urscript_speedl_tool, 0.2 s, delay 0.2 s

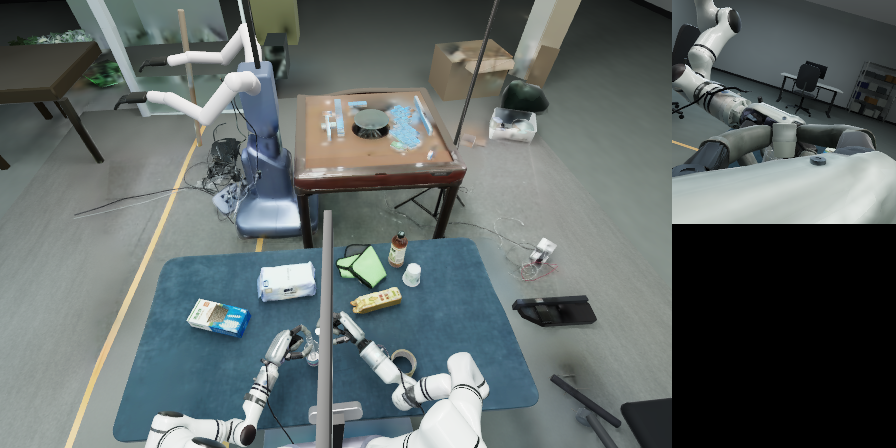R -75 1017 434, -96 -14 -26, -21 -28 94, 17, tips -2 102 117, -12 123 141, -19 82 91, -37 86 78, -52 84 64. L -105 1081 427, 95 26 19, -20 0 98, 19, tips -30 95 113, -26 114 152, -7 82 92, 3 93 75, 22 92 73. Camera 1246, -2 75 66, 100 2 0

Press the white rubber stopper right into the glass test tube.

speedl(in_tool([0.019, 0.007, 0.051, -0.23, 0.53, 0.37]), a=5) # right
rq_move(255) # right
set_thumb([0.000, 0.000, 0.000]) # right
set_index([0.000, 0.000, 0.000]) # right
set_middle([0.000, 0.000, 0.000]) # right
set_ring([0.000, 0.000, 0.000]) # right
set_little([0.000, 0.000, 0.000]) # right
speedl(in_tool([0.000, 0.000, 0.000, 0.00, 0.00, 0.00]), a=5) # left
rq_move(255) # left
set_thumb([0.000, 0.000, 0.000]) # left
set_index([0.000, 0.000, 0.000]) # left
set_middle([0.000, 0.000, 0.000]) # left
set_ring([0.000, 0.000, 0.000]) # left
set_little([0.000, 0.000, 0.000]) # left
